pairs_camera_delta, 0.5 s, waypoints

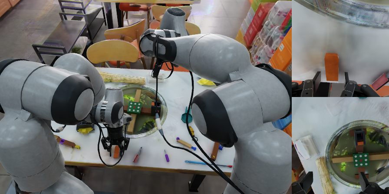R 59 -139 995, -14 50 85, -29 80 -52, 89. L -151 292 969, -2 93 36, 100 3 -3, 50. Camera 952, 0 -63 -78

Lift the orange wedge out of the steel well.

R: position x=+0 y=+0 z=+0 rotation rx=+0.0 ry=-0.1 rz=+0.0 grip=+1 | L: position x=+0 y=+1 z=-1 rotation rx=-0.2 ry=+0.0 rz=+0.0 grip=-39
